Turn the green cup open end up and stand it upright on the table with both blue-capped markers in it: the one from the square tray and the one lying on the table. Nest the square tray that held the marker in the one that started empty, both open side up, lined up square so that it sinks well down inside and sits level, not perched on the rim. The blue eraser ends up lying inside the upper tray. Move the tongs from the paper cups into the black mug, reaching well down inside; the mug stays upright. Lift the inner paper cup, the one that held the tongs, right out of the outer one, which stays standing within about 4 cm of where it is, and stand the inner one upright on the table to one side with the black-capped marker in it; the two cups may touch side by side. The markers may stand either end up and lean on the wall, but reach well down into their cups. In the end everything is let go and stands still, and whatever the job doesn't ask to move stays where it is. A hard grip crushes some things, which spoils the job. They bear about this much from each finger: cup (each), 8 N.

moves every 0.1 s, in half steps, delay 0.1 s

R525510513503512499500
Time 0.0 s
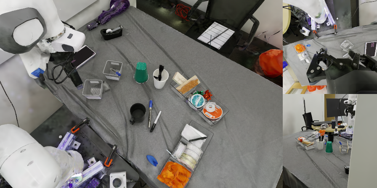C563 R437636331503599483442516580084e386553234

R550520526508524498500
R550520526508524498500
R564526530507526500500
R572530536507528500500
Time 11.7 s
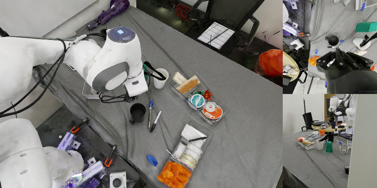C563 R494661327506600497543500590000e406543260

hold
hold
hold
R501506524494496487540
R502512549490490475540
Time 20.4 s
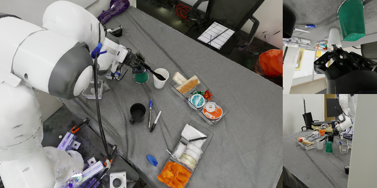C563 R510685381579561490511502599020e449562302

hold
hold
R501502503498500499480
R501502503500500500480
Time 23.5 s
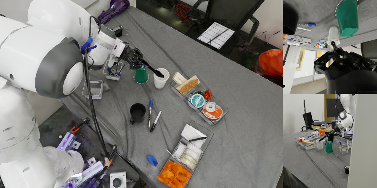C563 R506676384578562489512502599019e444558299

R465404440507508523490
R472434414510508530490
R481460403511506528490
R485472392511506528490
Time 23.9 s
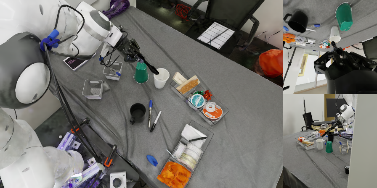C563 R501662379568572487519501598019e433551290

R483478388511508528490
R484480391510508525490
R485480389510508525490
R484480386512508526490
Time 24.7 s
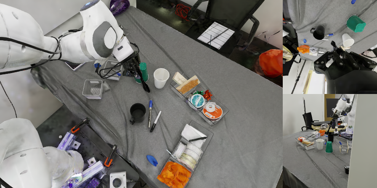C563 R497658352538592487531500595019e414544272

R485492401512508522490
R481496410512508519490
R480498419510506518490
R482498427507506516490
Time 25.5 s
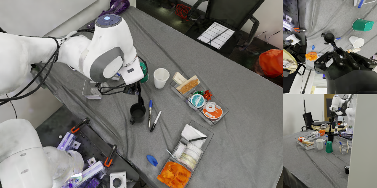C563 R496657333517598494539498592019e406543261

R486514465501506513490
R487514468501506513490
R488516471501504513490
R489518472501504513490
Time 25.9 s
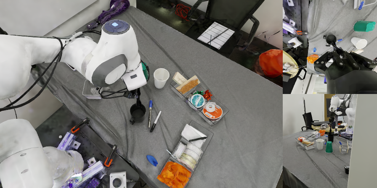C563 R495659330511599496542499591019e407543260

R491514478499502509490
R491512480
R491508485
R491506487
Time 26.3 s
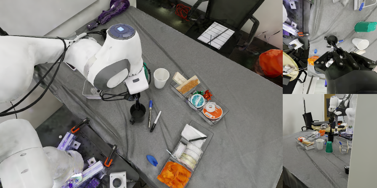C563 R494660329507600497543500590019e407543260

R491506487
R494506487
R495506490
R496504491
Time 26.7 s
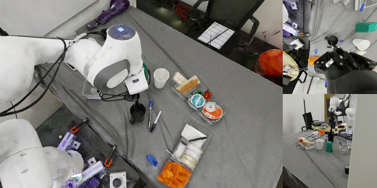C563 R494661328506600496543501590019e407543260

R499500494
R500498496
R500498496
R502496497
R501496498
R501496498
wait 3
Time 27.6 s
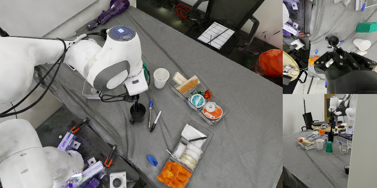C563 R493661327506600496543501590019e407543260

hold
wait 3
R499526497
R498550499
R502574501
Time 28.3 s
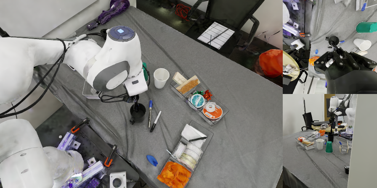C563 R493662327505600496543502590019e407543260

R507592507
R511596509
R511594512
R513582513
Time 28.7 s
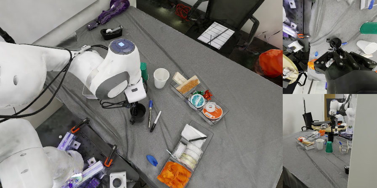C563 R492672325504600496543502590019e412543263

R512572515
R512550515
R511532516503502495490
R509518515503502495490
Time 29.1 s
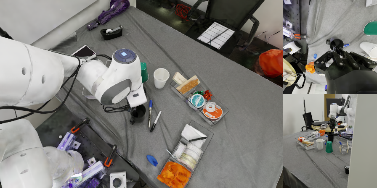C563 R492681325504600495542503591019e418543267

R509510515503502495490
R509508513501502494540
R509510513501502494540
R505510510500502496540
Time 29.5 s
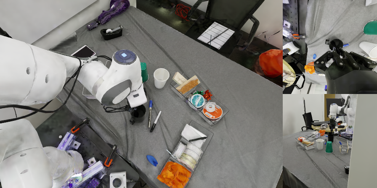C563 R493682326505600496543501591024e419543268

R503510507501502498540
R502506504500502500540
R502502501500502500537
R503498499500500500528
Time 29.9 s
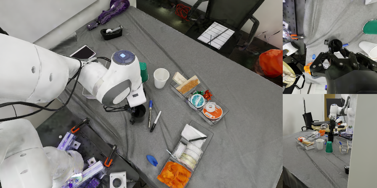C563 R493683327506600497543500590060e420543269

R502496501500500500519
R502496501500500500510
hold
hold
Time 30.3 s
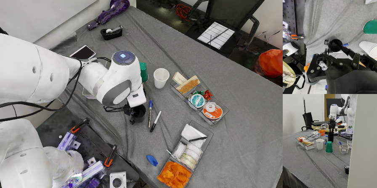C563 R493683327506600497544500590084e421543269

hold
hold
hold
hold
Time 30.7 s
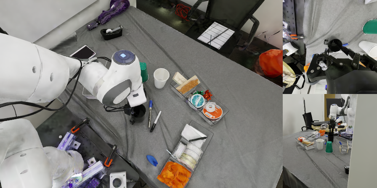C563 R493683327507600497544500590084e420543269

hold
R496464500
R494428501
R490384501499496502500
R483354504501492503500
R493380526502476504500
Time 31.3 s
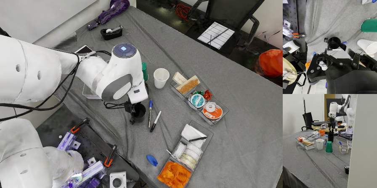C563 R495674327507600495544501590084e416543266

R504420550501460506500
R517472567502454508500
R529510577500456512500
R539530584499458513500
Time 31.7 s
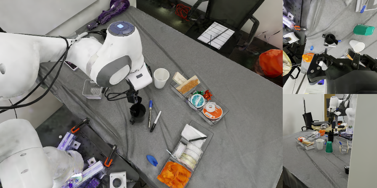C563 R497660333510599497528500596084e411543263

R548542589499460513500
R553546592500460512500
R555546593500460512500
R556546594499460509463
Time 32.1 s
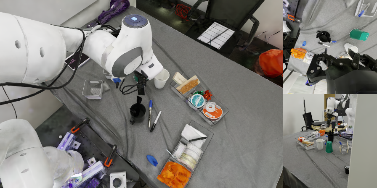C563 R504664344507600498509502600084e422544271

R559546594500460507463
R557546593500460507466
R559548591500458504476
R560550589500458504485
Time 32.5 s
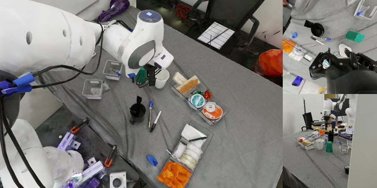C563 R511668356504600499490501599056e434548280

R558550588500458504495
R556556587499458506500
R553558585497458505500
R546558576497462505500
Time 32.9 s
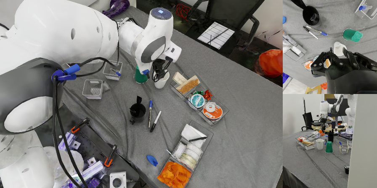C563 R520674367504600501470500596046e445554288

R535548560497470505500
R523548545497472505500
R516546531495474504500
R508544524495476504500
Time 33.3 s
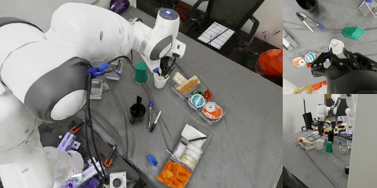C563 R525681376503600501457500590046e453560295

R505540518495480504500
R504534517495482504500
R503530514496484502500
R501528513498486503500
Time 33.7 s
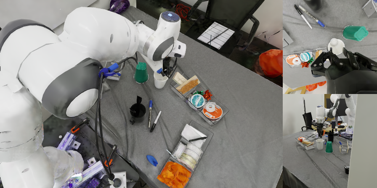C563 R527685378502600501450500587046e456564297

R501528510498486503500
R501528510498486503500
R501524510498488503500
R500518507498492503500
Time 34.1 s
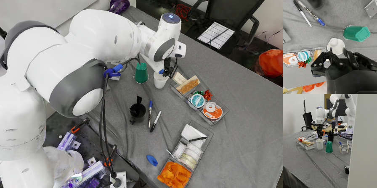C563 R527688379501600501446500584046e458566298

R499514506497494501500
R498512503497494501500
R496510502497494501500
R496510502
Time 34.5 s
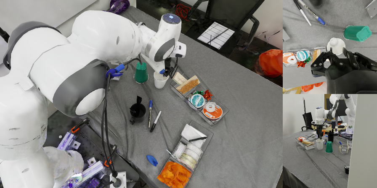C563 R528689379501600500445500583046e458567299

R496510502
R497508501
R497504501
hold
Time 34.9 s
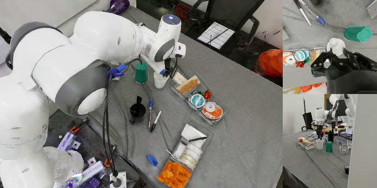C563 R528690380501600500443500582046e459567299

hold
hold
hold
hold
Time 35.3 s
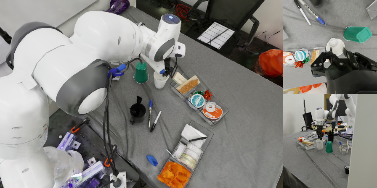C563 R527690380501600500443501582046e459568300

hold
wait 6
R501504498
R502510497
R502512497
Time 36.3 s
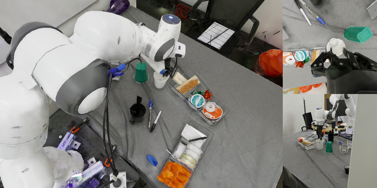C563 R528690380501600499443501582046e459568300

R502518497
R501524498
R501524498
R502524501
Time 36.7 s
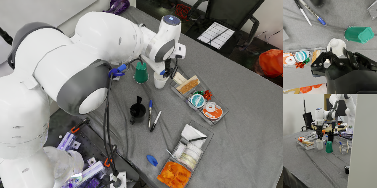C563 R528692379500600499443501582046e459568300

R503526502
R503524502
R504524505
R506526506
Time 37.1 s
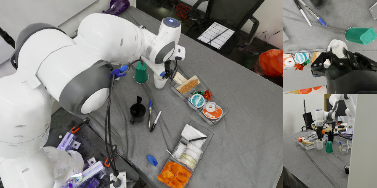C563 R527694378499600498443502582046e460569301

R506524509
R506526509
R506526509
R506524509
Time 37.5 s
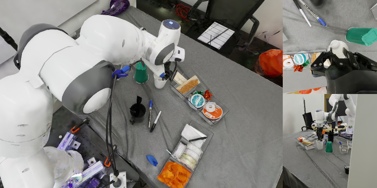C563 R527696378499600497443502582046e461570301

R506524509
R506522509
R506520509
R506520509
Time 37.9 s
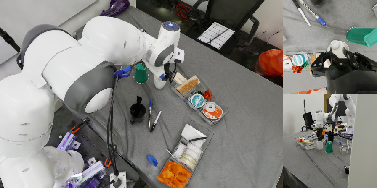C563 R527698378499600497443502582046e461571302

R506520509
R506520509
R506520509
R506520509
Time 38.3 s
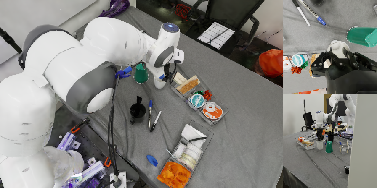C563 R527700378499600497443502582046e462571302

R506522509
R506522509
R506524509
R505526508
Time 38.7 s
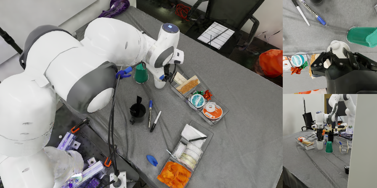C563 R527700378500600498443502582046e462572302

R506528506
R506530506
R506530506
R504532505
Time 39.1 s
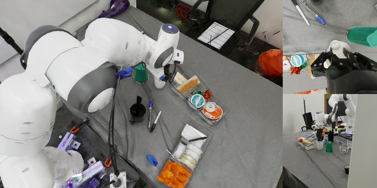C563 R527701378500600498443502582046e462572302

R504530505
R504530505
R504528505
R504528505
R504528505
R504528505
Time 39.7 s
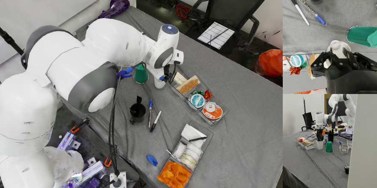C563 R528701378500600498442501582046e462572303

R503526502
R500500500500500500500
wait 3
R500474500
R500448500
R500406500
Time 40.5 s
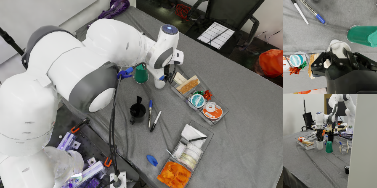C563 R528701379501600499442501582046e462572302

R497368498
R492340497
R486328496
R485338512
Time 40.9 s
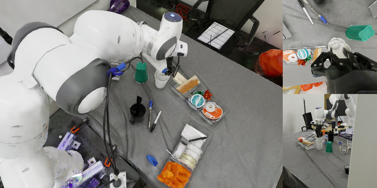C563 R530686379502600498443503582046e458567300

R490352527
R499390551504500505500
R507424571503500507500
R513448584503500507500
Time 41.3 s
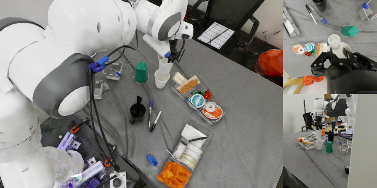C563 R531664382503600498442504582046e454562297

R510474570503502507500
R517508574503502507500
R521532579503504507500
R524540579503504507500
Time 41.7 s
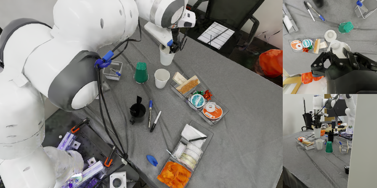C563 R533660392503600498441503581046e456567302

R523558569501504506500
R521572556
R519582545
R515560533
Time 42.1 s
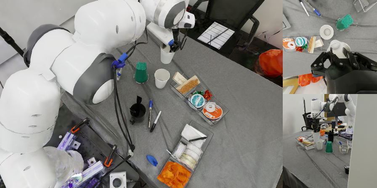C563 R534669400501600498441502581046e461576308

R515562528
R516566524504504498500
R517572522505504496500
R514560518505506496500
